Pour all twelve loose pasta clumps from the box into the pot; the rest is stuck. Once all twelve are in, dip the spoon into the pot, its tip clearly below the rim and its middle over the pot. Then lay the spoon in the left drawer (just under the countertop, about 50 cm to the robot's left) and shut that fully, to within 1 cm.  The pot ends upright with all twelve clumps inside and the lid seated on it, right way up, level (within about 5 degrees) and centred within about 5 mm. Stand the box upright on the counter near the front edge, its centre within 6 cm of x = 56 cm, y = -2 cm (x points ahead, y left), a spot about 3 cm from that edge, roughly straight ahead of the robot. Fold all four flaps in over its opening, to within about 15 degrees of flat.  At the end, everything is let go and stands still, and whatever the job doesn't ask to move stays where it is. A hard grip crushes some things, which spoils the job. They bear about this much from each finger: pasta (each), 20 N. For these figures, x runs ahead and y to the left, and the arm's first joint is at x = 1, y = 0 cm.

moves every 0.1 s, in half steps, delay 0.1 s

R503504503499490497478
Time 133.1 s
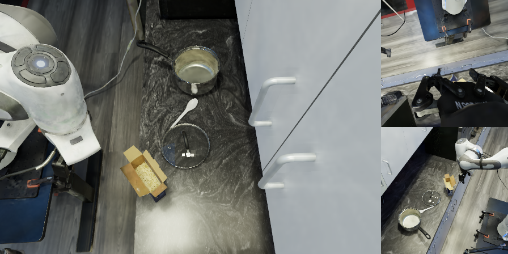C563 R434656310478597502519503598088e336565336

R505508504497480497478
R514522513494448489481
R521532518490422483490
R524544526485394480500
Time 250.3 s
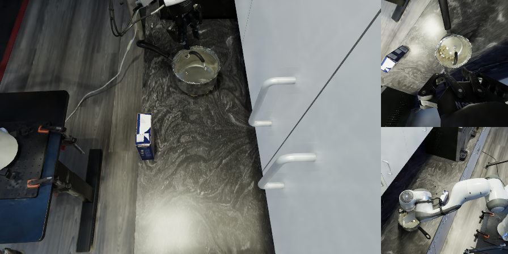C563 R505666410525595481562499578050e382591369

done
